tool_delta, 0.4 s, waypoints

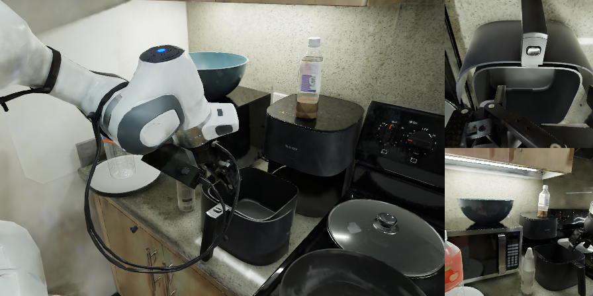R -13 402 589, 24 92 30, -76 -1 65, 88. Camera 618, 0 46 89, 100 0 0

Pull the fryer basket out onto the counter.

R505491495503500501501
